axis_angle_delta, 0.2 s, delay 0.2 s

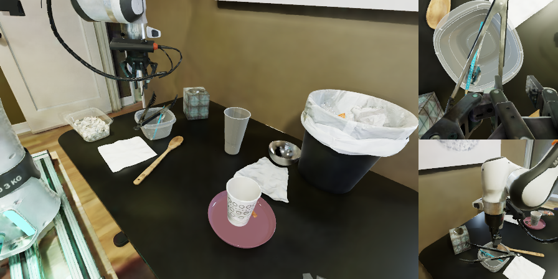R 438 315 213, 0 0 -100, -78 63 0, 35. Camera 90 -447 501, 58 60 -55, 74 -67 6

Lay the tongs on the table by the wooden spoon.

position: 0.6 0.2 -7.9; rotation: 0.01 0.00 -1.00 2.1; gripper: 3.5
